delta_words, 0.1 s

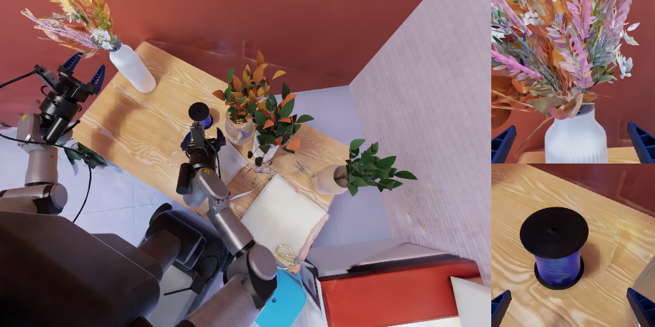R -164 733 280, -12 54 83, 99 1 14, 101. L -542 593 487, 52 -12 85, 85 0 -52, 95. Camera 850, 0 98 20, 100 0 0

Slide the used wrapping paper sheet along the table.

R right 6 down 5 near 7 tipnear 1 cw 4 tipleft 1 open 1 L right 0 tipaway 0 open 1
